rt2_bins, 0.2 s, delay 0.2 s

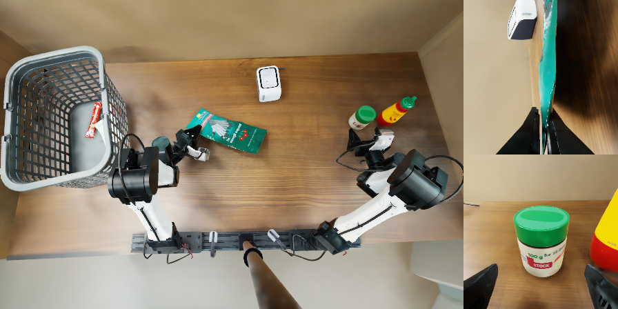R 386 -470 46, 98 3 -19, 3 -100 -1, 98. L 409 167 52, 77 -57 -27, -26 10 -96, 6. Camera 43 34 905, 29 1 -96, -2 -100 -2

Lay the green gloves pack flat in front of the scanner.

0 128 128 128 128 128 128 10 128 128 128 128 127 128 255
